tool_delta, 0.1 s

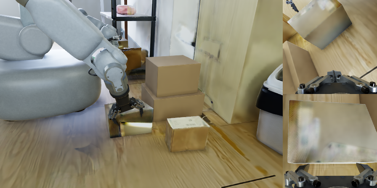R -44 428 682, 16 91 38, 93 -26 24, 97. L -95 369 976, 31 76 -57, -85 49 19, 0. Camera 507, 0 41 91, 100 -1 0

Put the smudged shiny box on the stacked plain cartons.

R530496509500503501500 L513502501499504499500
